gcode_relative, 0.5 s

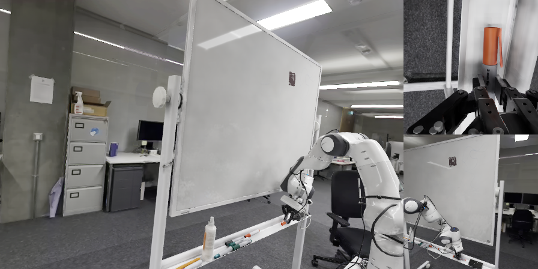R 530 -265 5, 25 3 -97, 96 10 25, 16. Camera -123 1055 577, 78 -63 -5, -62 -78 12

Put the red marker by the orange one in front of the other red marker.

G91 G1 X-0.4 Y0.5 Z1.2 A0.0 B0.0 C0.0 S0.0
